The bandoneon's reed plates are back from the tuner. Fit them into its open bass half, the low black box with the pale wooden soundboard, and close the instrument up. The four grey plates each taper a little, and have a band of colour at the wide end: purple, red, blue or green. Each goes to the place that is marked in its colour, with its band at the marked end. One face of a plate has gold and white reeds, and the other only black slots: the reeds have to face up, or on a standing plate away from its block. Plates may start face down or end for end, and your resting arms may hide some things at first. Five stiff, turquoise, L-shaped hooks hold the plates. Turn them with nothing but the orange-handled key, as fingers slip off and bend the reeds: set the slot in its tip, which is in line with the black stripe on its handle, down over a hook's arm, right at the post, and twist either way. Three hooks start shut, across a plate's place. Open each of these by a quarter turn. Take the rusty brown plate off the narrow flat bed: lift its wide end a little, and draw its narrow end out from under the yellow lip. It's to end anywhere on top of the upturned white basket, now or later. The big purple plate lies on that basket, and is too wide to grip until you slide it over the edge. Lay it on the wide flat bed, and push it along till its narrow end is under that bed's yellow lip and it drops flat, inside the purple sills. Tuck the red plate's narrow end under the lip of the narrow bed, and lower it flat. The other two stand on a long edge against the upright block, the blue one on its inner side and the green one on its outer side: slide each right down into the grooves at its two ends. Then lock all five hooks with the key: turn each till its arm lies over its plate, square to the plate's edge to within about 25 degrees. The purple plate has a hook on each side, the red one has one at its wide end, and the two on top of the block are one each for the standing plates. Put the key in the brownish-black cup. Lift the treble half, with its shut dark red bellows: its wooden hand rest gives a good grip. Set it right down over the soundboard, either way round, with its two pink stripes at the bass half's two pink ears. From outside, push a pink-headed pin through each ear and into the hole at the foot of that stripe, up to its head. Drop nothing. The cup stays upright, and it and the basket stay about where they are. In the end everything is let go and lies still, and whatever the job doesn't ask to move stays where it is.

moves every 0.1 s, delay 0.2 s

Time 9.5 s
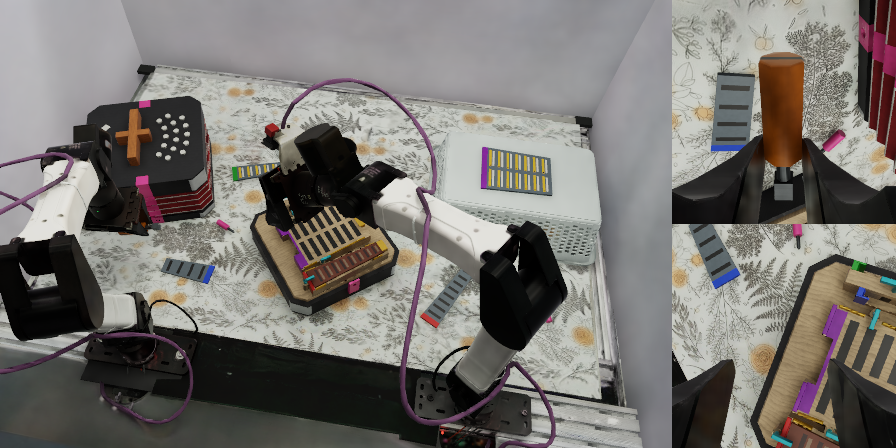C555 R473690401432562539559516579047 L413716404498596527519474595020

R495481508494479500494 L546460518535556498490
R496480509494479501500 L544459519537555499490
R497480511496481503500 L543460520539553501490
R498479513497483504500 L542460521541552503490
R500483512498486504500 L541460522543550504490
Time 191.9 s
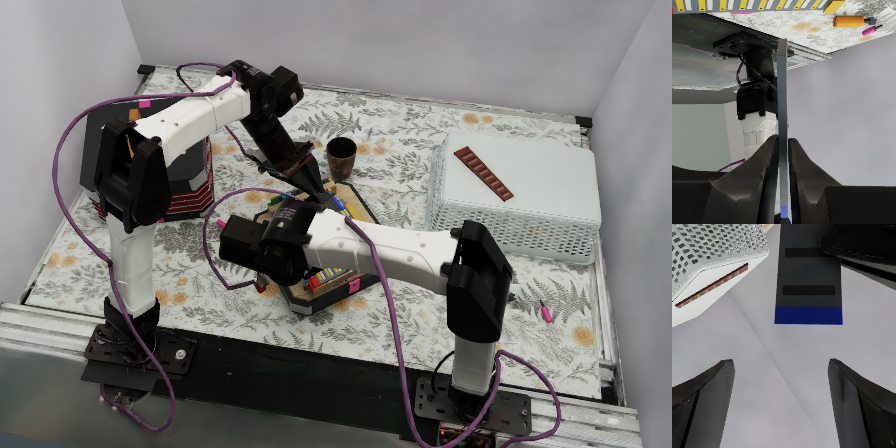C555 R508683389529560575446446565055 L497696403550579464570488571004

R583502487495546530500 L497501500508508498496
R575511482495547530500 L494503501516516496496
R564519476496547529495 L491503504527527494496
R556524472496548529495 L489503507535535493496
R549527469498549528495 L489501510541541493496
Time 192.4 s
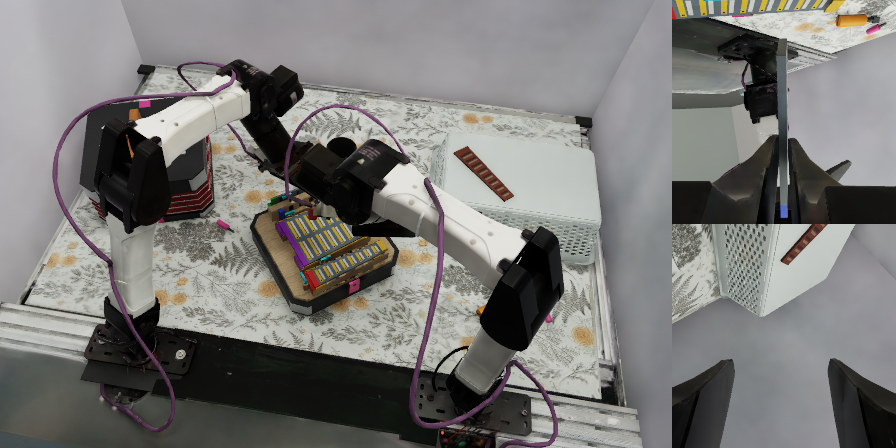C555 R541680390544574551510439579054 L496696403549581466575481563004

R543528467500550528500 L490501512545545493496
R534529467501550528500 L492503516547547494496
R526529468503550528500 L492503521549548495496
R519530472505550527500 L493501527550549497496
R515532474506551526500 L495499532551549498496
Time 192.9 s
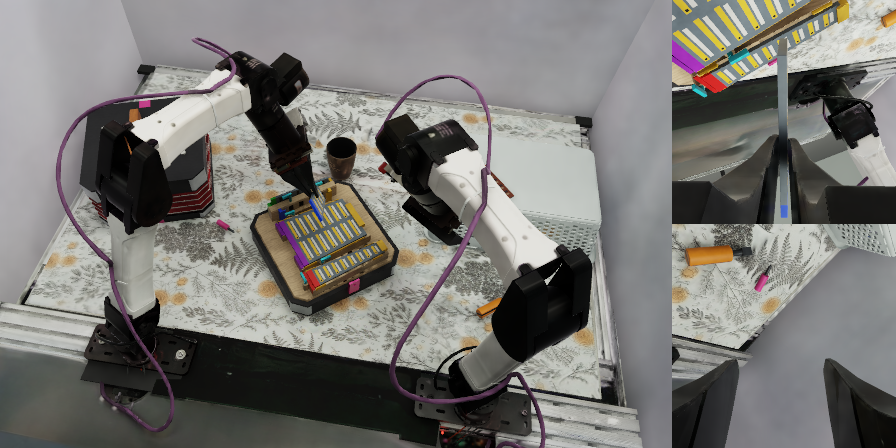C555 R562689381544587523571450551049 L493697407544588483590457509004

R510532480508551525500 L497497535551548499496
R506532487510551525500 L498497536550547500496
R503533494512551524500 L498496534546542502496
R502534499513551523500 L497495531543539503496
R504535504513551521500 L497494526538533504496
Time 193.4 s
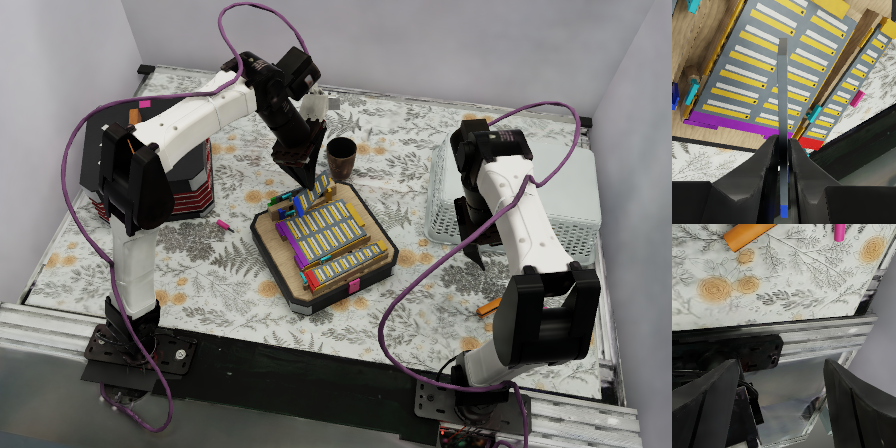C555 R573700372531595502595470491049 L491701416541591505576469443004

R505536509514550520500 L498492523534528503496
R509537512513547518500 L499492518527522502496
R511538513512543516500 L500492514522517501496
R512538517510535513500 L499496510517512501496
R511538519509528511500 L498501506514508501496
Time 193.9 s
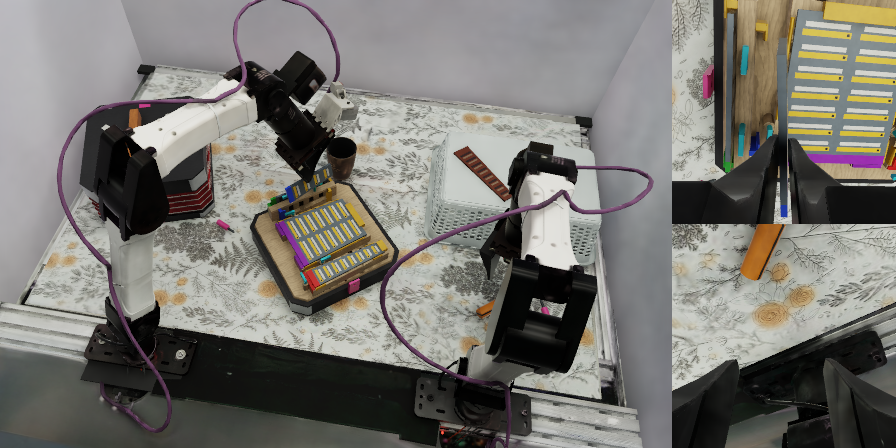C555 R580714370511599498570491429049 L490704423541589519554493416004

R508536517505520510500 L498501504511506500496
R506533513503515509500 L500499504510504499496
R503526511502511508500 L502493505510503498496
R501522510503509507500 L502489505509502497496
R498513509504506505500 L501487504509502497496
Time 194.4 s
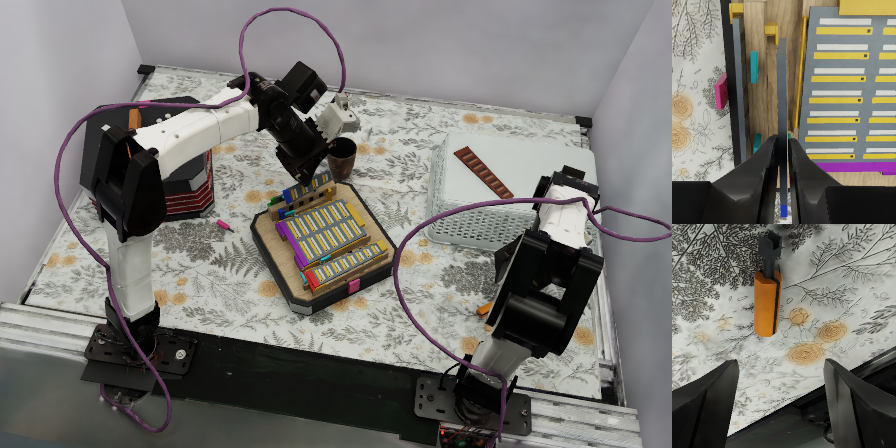C555 R584726372504600497553495415049 L489708423539590520550497413004

R497508507504504504500 L500487503508502497496
R495505505503502504500 L500487502508502498496
R495504503502501504500 L500487502508502498496
R494504502502501504500 L500488502507502498496
R494504502502501504500 L501492502505501499496
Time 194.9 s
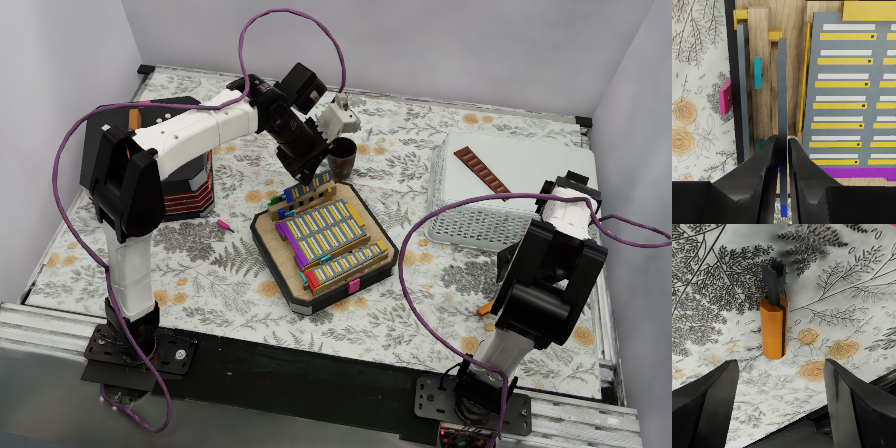C555 R585728374503600499549497413049 L489707423541588523549500413004

R495504501501501504500 L500498502
R497503501501500503500 L500503502
R499501501 L500505500
L500505500
L500505499
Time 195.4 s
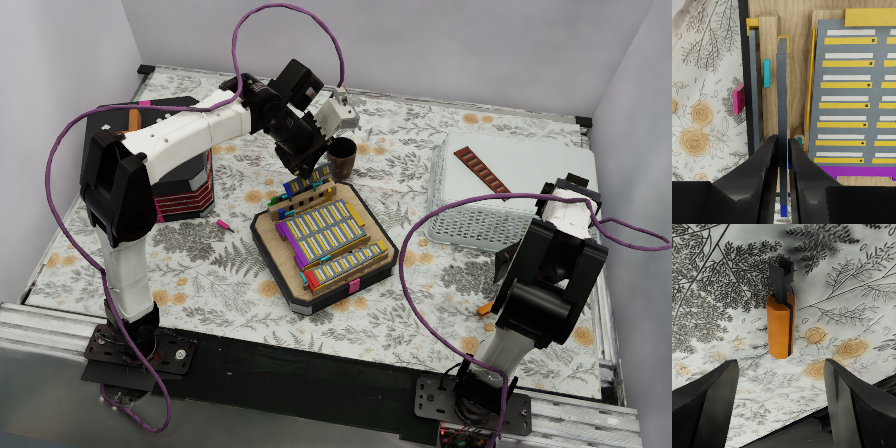C555 R584729375499600500548500412049 L489704424542587527548504413004

L500505499
L500504499
L500504499
L500504499
L500504500
L500506500
L500508500
L500513500
L501516500
L502516501
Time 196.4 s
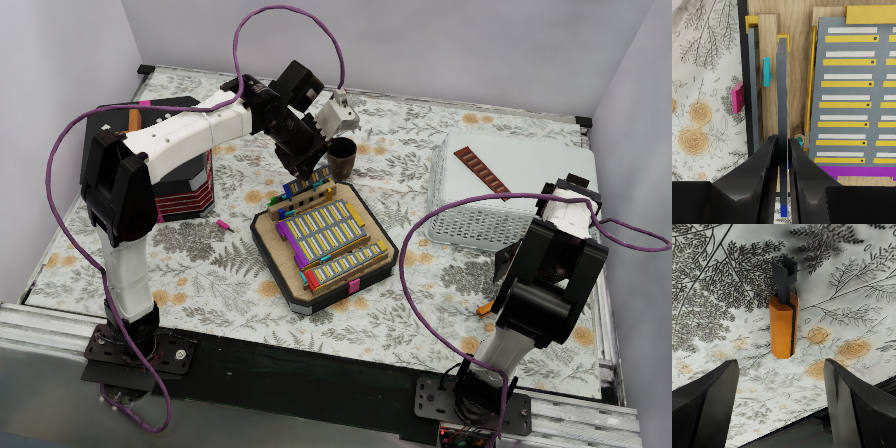C555 R584729375499600500548501413049 L489706424541587526548503412004

L503515502500500500496
L504512503499500500496
L504512504
L503513503498500501496
L502513502
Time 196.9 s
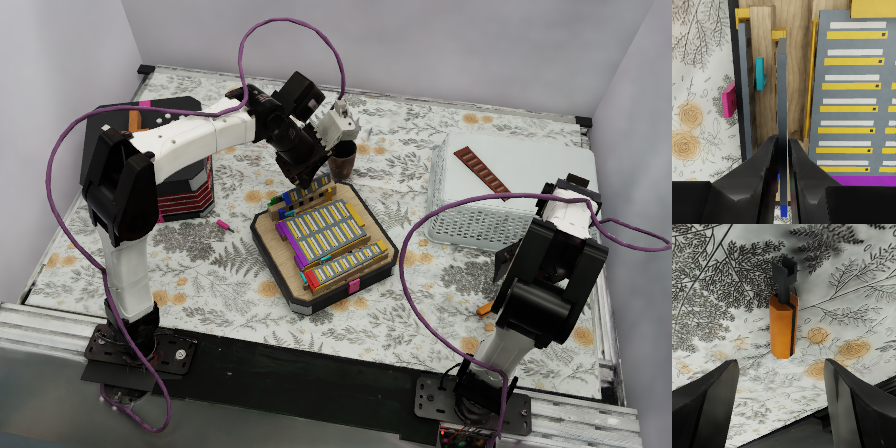C555 R584729375499600500549501413049 L489712424540588524548502412004

L502512502498500501496
L502510502
L501506504499500501496
L499504505
L497501507
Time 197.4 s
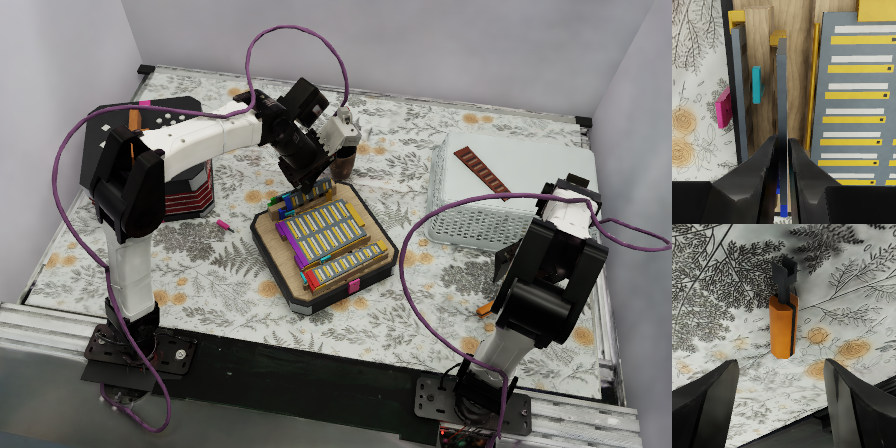C555 R584729375499600500549501413049 L489716424538590522548502412004

L496499509
L496498510
L497497509
L497497509
L497496508
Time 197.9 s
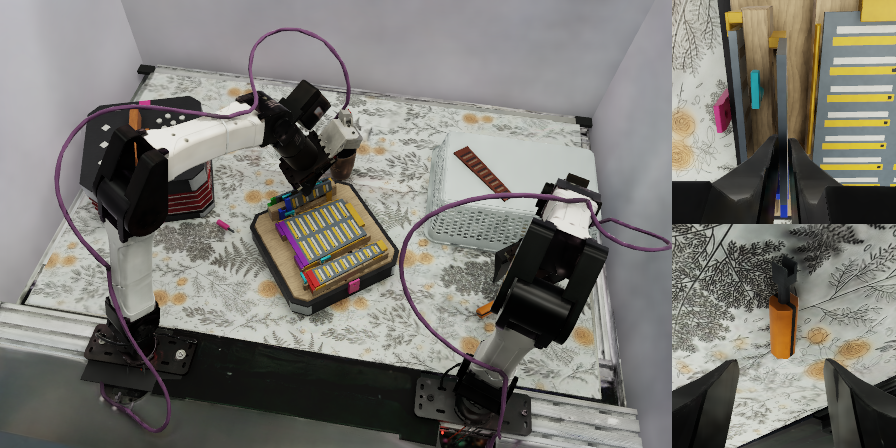C555 R584729375499600500549501413049 L489718424537590522547502412004

L498496508
L498496507
L498496507
L499495506
L499495505
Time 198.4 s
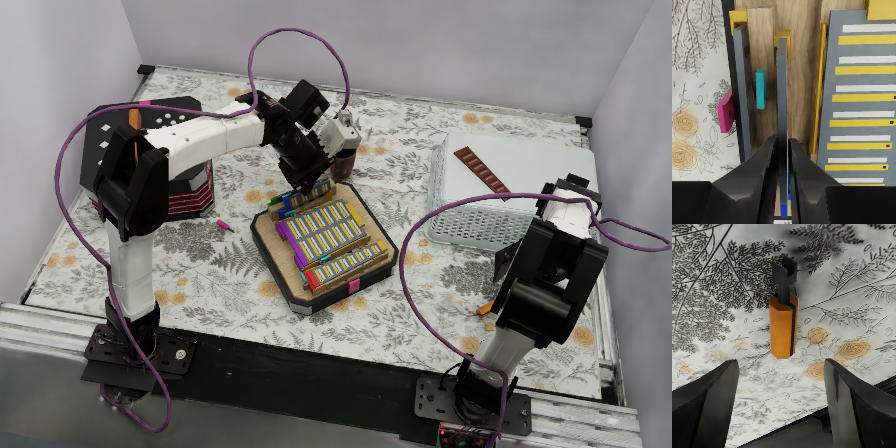C555 R584729375499600500549501413049 L488718425537590521547501412004

L500495505
L499496505
L499496505
L499498504
L499498504
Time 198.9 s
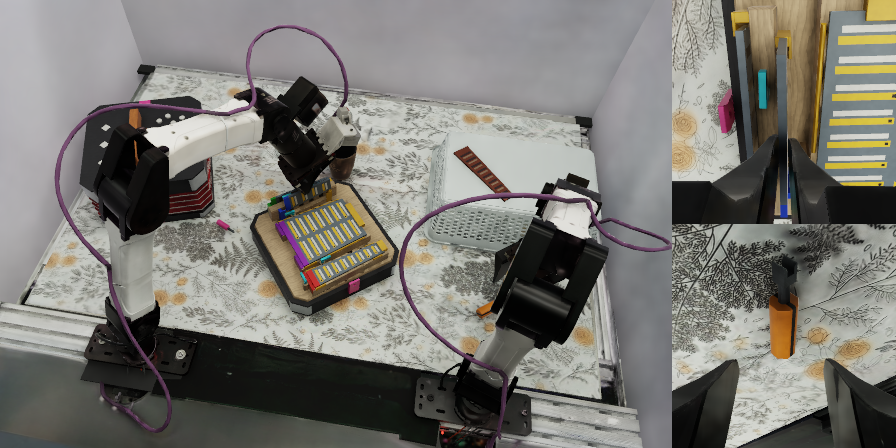C555 R584729375499600500549501413049 L489717425538590520547500412004

L500498504
L500498504
L500498504
L500498504
L500498503
L500498503
L500498503
L500499503
L500498503
L500499503
L499499503
L498499502501499501496
L496499501
L495499500500499502496
L494500497500499503496
L493500495499500504496
L492501494499500504496
L490501494499500505496
L491501494499500505496
L490501494499500505496
L490501494499500505496
